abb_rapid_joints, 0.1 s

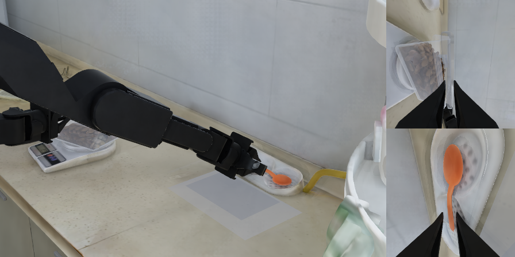R joints -55 1 -4 -4 -87 -3 1, 711 -209 26, 83 0 -55, -55 0 -83, 25. L joints -10 -1 -22 105 91 10 40, 390 145 129, 94 31 -12, 12 3 99, 15. Camera -137 -1043 621, 57 72 -39, 79 -62 0
T_ROB_R: MoveAbsJ [-55.2,0.8,-3.5,-4.1,-87.0,-3.0,0.5], vmax, fine, tool0;
T_ROB_R: g_MoveTo 24.5;
T_ROB_L: MoveAbsJ [-10.3,-1.4,-21.8,104.7,91.5,10.5,39.7], vmax, fine, tool0;
T_ROB_L: g_MoveTo 15.3;

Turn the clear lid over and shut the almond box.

T_ROB_R: MoveAbsJ [-56.5,0.9,-3.4,-1.4,-86.9,-2.1,0.2], vmax, fine, tool0;
T_ROB_R: g_MoveTo 25.8;
T_ROB_L: MoveAbsJ [-12.1,-1.2,-22.8,106.0,90.4,9.9,40.8], vmax, fine, tool0;
T_ROB_L: g_MoveTo 16.0;
